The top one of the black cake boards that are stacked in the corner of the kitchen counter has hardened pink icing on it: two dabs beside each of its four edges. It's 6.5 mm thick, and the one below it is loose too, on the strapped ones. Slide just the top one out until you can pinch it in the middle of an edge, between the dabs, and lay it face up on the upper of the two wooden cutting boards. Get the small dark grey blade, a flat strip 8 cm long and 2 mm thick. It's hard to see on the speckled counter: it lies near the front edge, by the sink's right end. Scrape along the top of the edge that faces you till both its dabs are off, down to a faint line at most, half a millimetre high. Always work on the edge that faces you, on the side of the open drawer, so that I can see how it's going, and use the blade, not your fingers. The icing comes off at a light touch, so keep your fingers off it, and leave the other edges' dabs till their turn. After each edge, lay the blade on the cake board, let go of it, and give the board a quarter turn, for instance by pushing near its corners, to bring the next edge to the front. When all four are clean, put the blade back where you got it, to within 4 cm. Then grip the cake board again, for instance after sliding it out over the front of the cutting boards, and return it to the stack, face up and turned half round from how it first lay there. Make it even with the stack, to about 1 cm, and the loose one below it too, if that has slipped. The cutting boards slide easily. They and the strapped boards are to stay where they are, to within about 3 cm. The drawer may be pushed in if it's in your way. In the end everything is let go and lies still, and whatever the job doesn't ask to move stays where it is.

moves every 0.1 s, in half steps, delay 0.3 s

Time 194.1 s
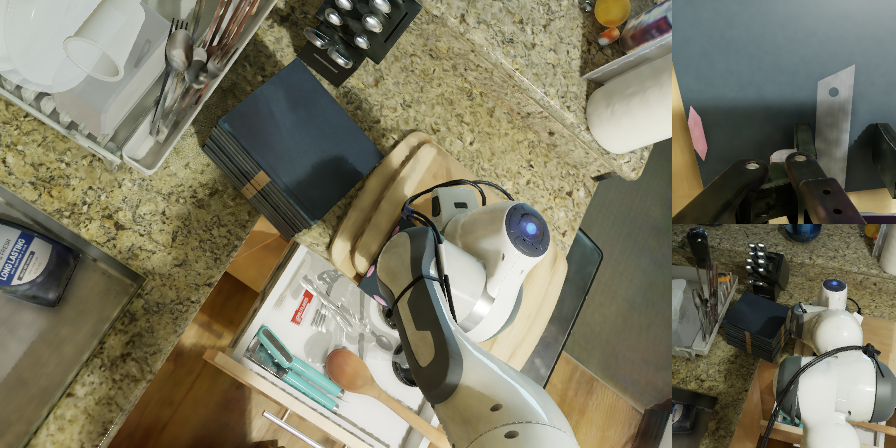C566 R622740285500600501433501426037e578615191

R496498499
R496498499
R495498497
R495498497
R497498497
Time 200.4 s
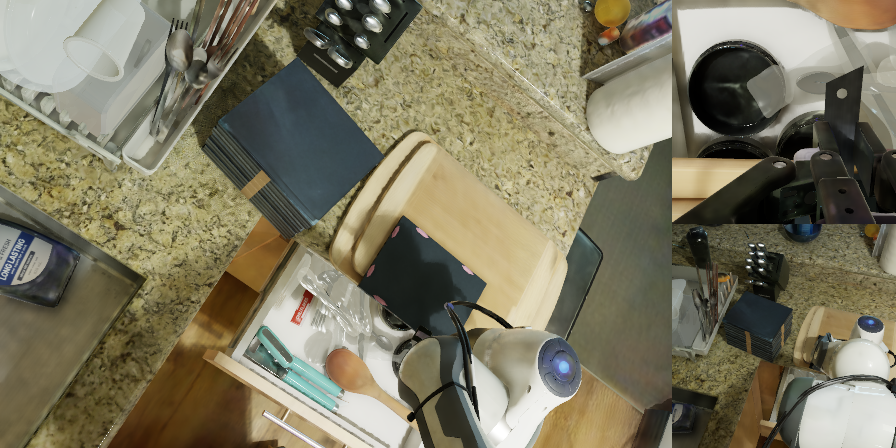C566 R632739246503600503417501555017e574603170

R501504504
hold
hold
R497498503
R494494506
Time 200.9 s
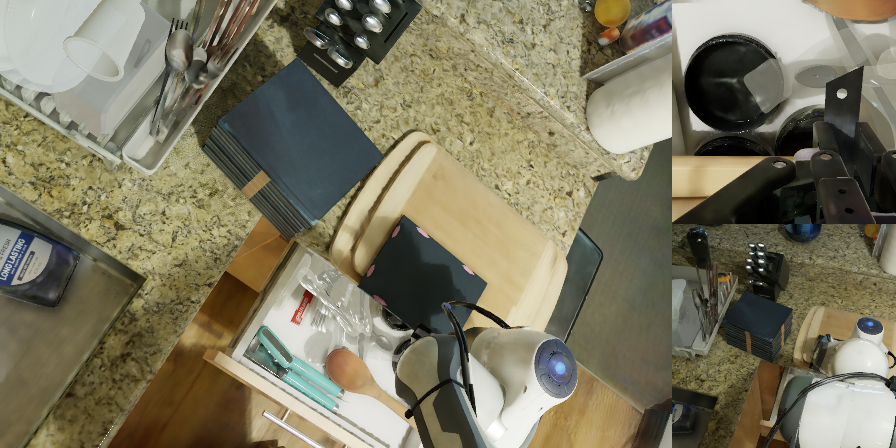C566 R633740247503600505417500556017e574603172

R483488514
R475482520
R456482533
R442480541
R431482549
R433482548
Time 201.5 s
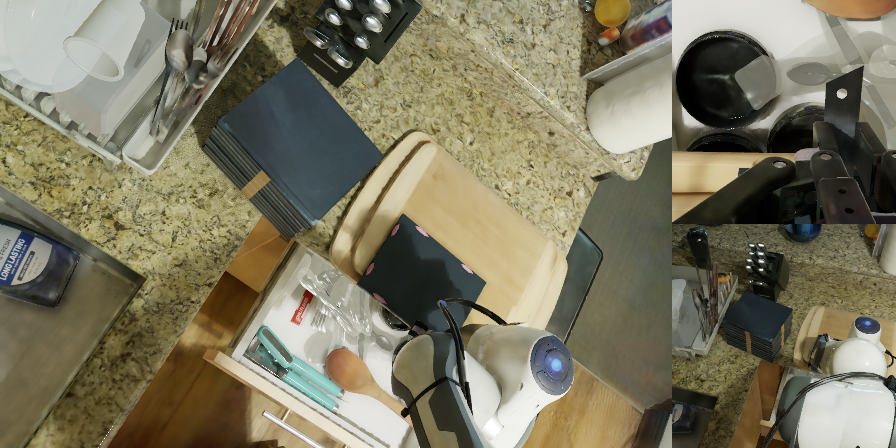C566 R631740249503600505416500555017e573603172

R452484534
R465488523
R474494518
R478496515
R478500515
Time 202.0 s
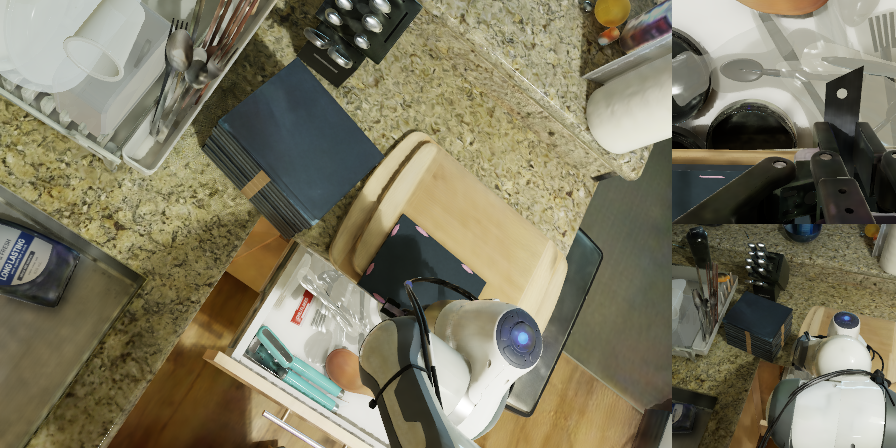C566 R618740258503600506416499555017e570603173

R487500512
R491500511
R495500510
R497500509
R495500512
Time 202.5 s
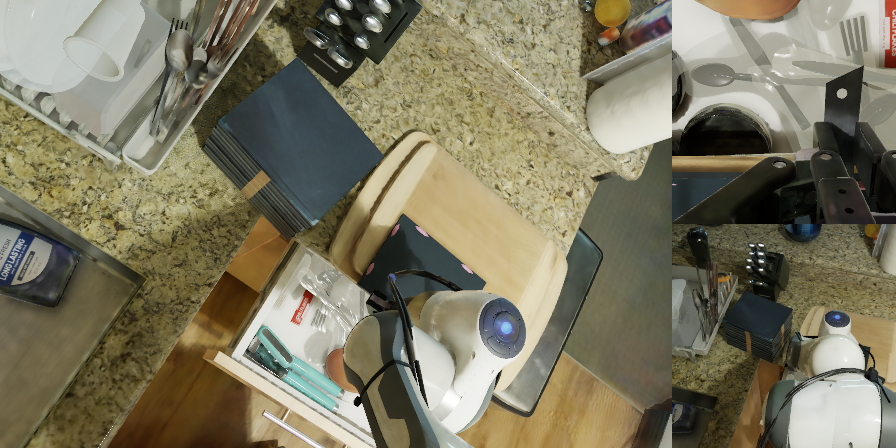C566 R613740260502600506416498555017e569603174

R495500512
R491500513
R490500514
R493500513
R499500509
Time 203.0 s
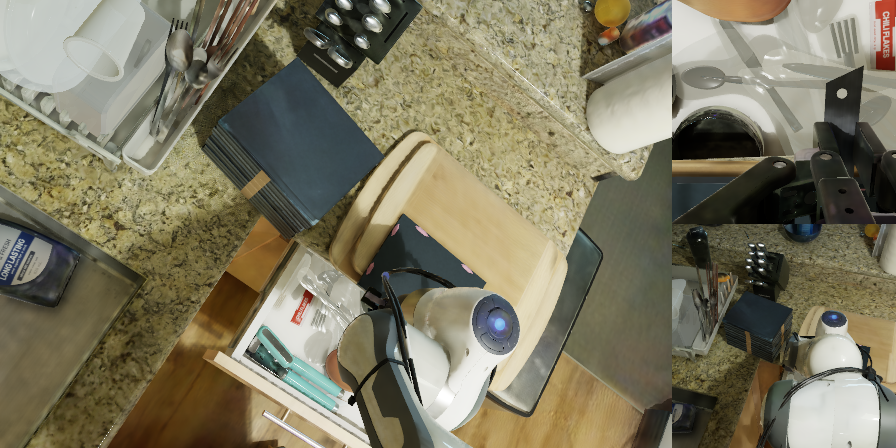C566 R611740261502600506417498555017e569603174

R502500508
R506500505
R506500505
R506500505
R506500505
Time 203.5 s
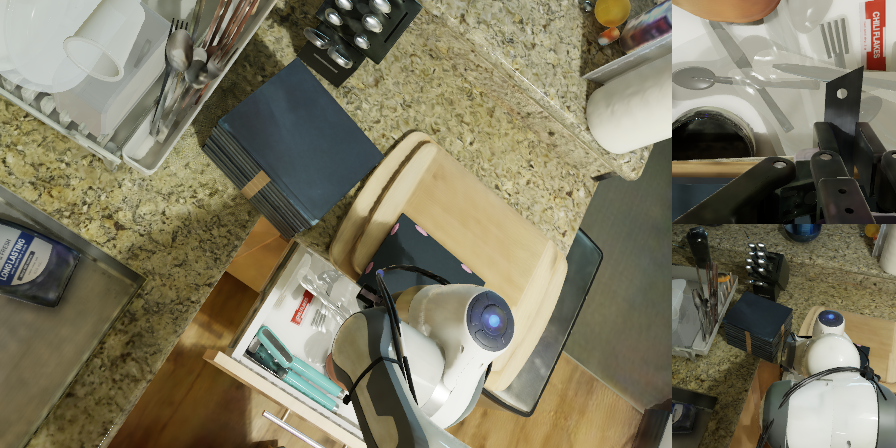C566 R609740262502600506417498555017e569603175

R505500503
R504500501
hold
R503500495
R501500496
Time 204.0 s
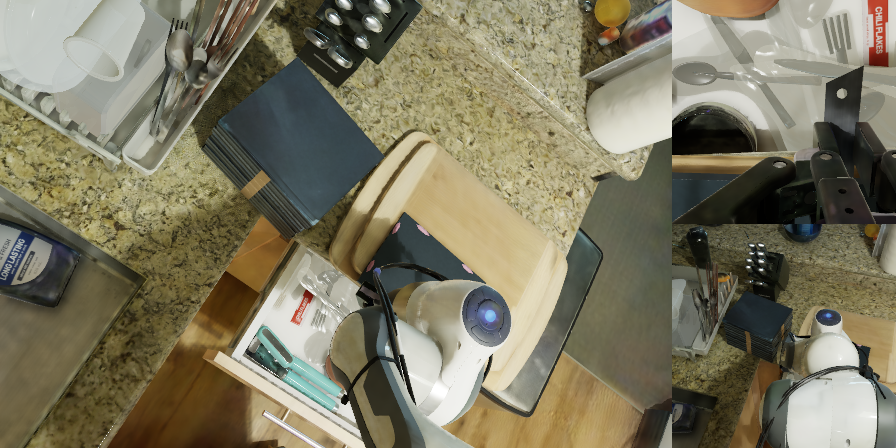C566 R609740263504600506417500556017e569604175

R501500496
R501500496
R501500496
R501500496
R501500496
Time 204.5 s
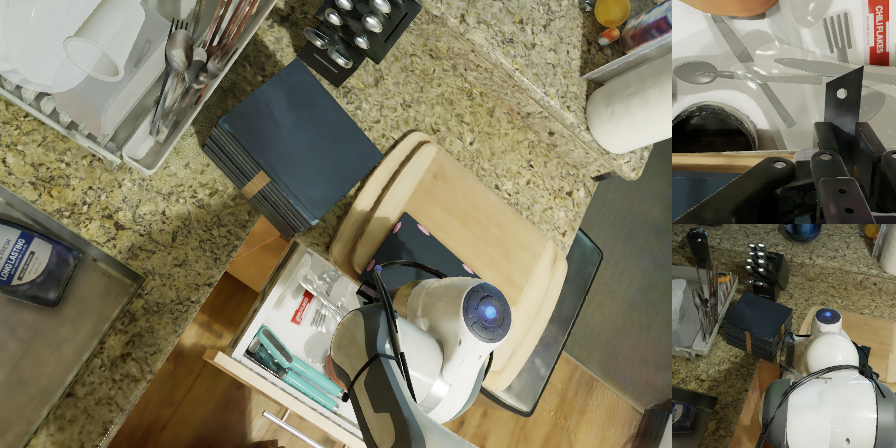C566 R609740264504600505417500556017e569604176

R495498497
R492494500
R485478505
R480462510
R516440524498508501490
R554422538497516503490
R582416542497520503490
R599422543497520505490
R583444539497516505490
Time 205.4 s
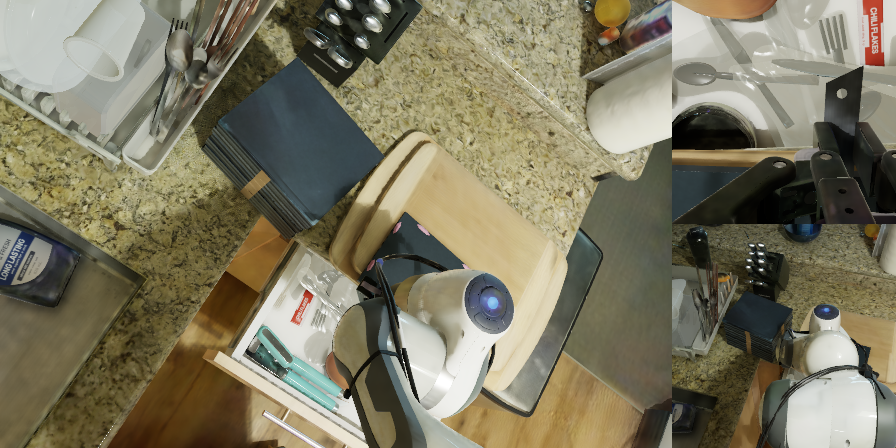C566 R609737265503600503418501557016e569604175

R560466538499514504490
R527486533501508504490
R504496528501504504490
R492498521
R489496518
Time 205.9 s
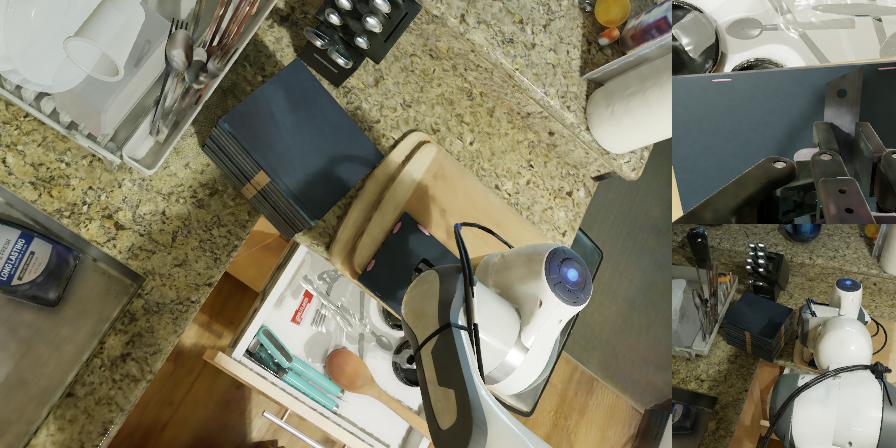C566 R626725269503600499425502566016e572605177

R488494516506502505490
R488492516506502505490
R490492514
R492494509
R495498504
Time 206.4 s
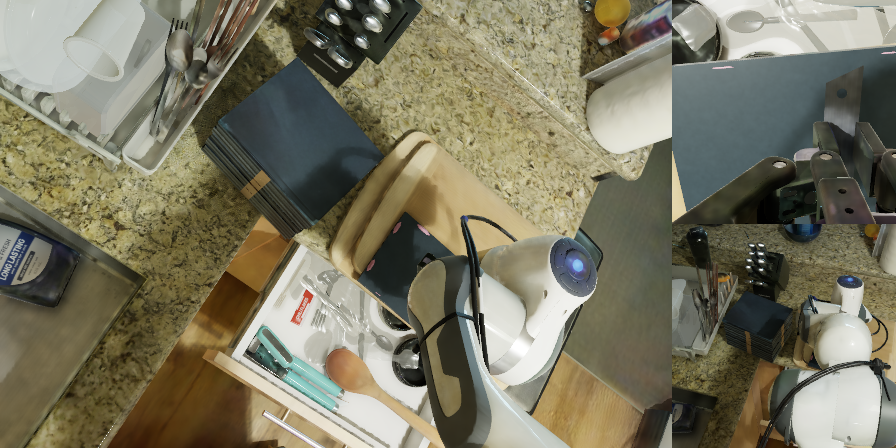C566 R627726270502600499426502567016e573606179

hold
hold
hold
hold
hold
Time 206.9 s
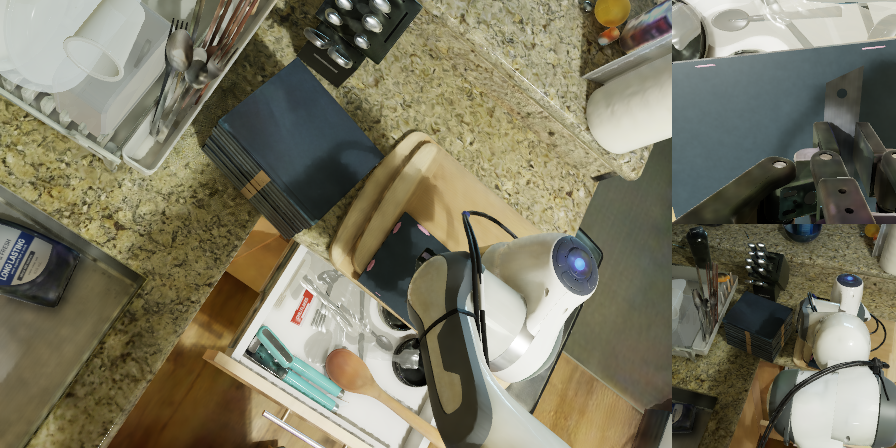C566 R625725272500600500426500568016e572606179

hold
hold
hold
R534522527
R567542555500504500490
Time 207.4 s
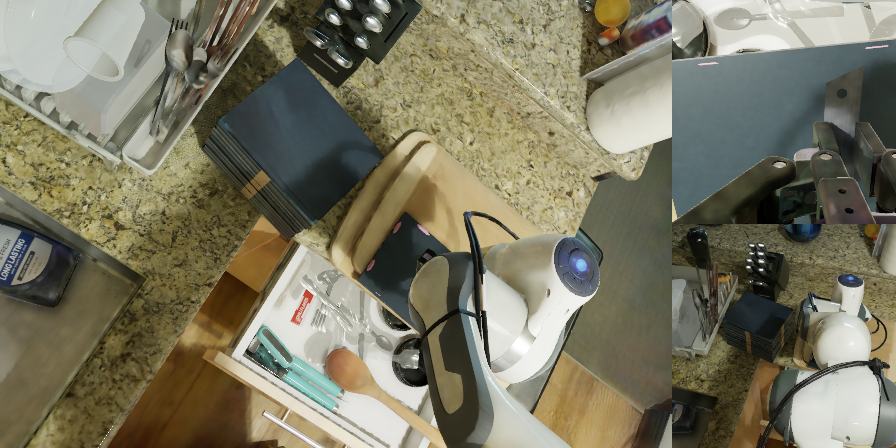C566 R626725272500600500426500567016e573607181

R598562581
R621578599499506498490
R599574582
R569562560
R537546537
R518532524
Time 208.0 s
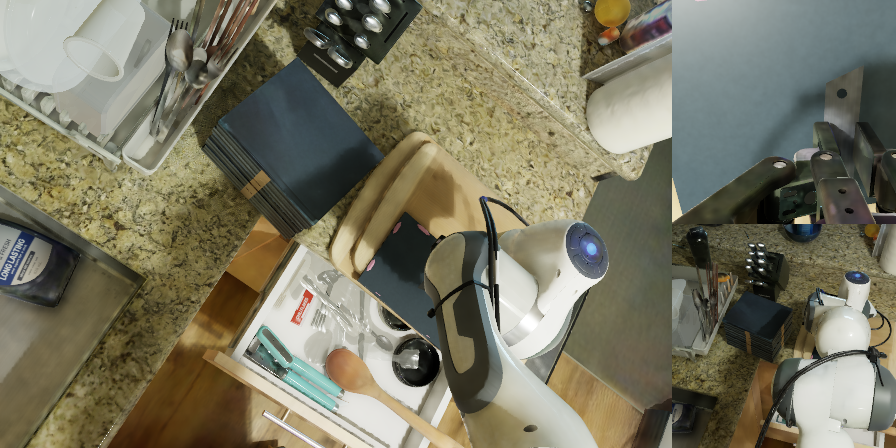C566 R636731280501600501427500569016e577613188

R511516515
R508506512
R507502510
R507500510
R507502508
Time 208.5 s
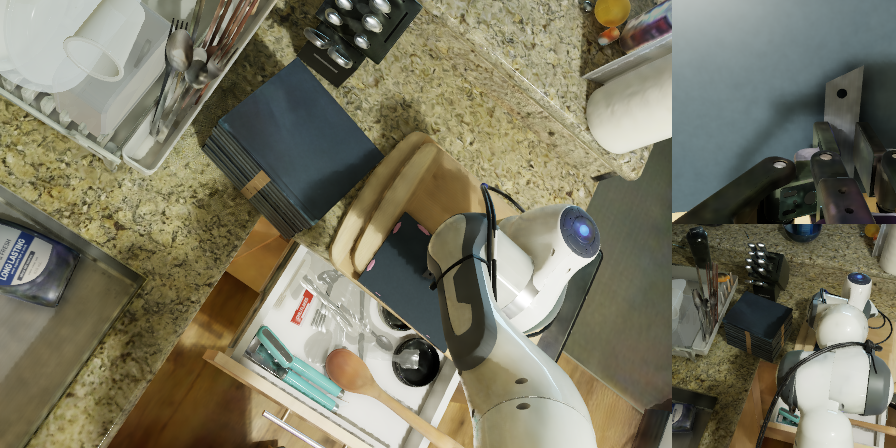C566 R642739285501600500428501569016e581620197

R507502508
R506504506
R506504505
R503502503
hold
hold
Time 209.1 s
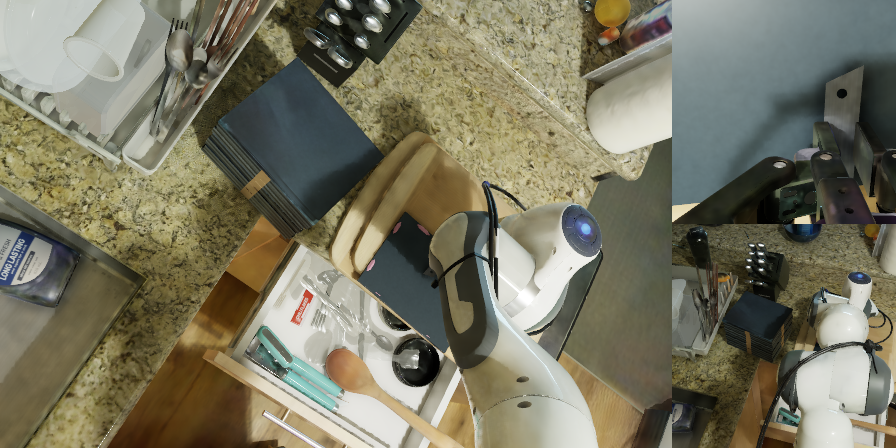C566 R643739286501600500428501569016e581621197

hold
hold
hold
hold
hold
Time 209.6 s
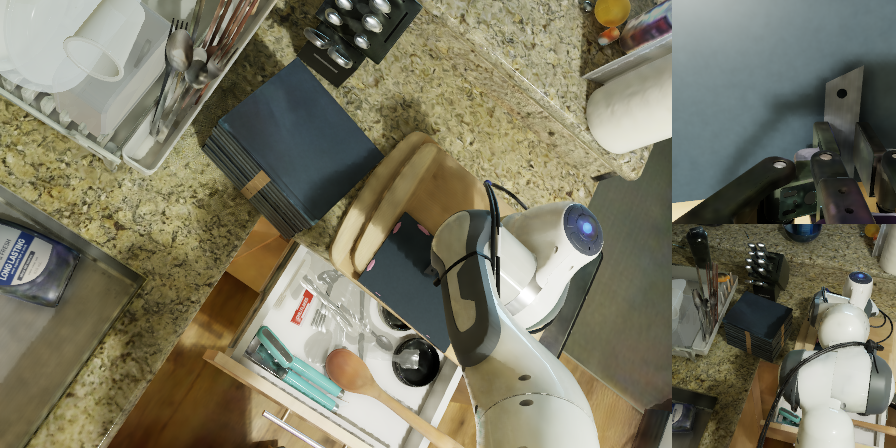C566 R643739286501600501428500569016e582622197

R499500498500502500515
R499500498500502500515
R499500498500502500515
R499500498500502500506
hold
hold
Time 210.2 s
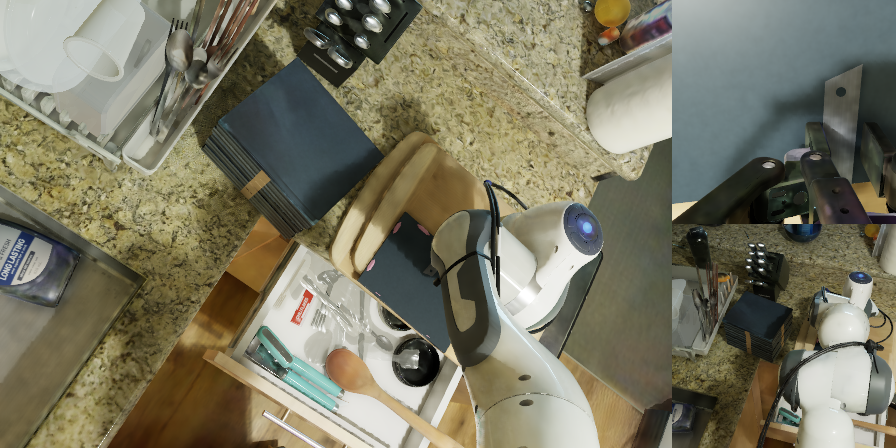C566 R643739286501600500428500569028e582622197

hold
hold
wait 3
R496466493509510510500
R491434490518520517500
R474428470530524524506
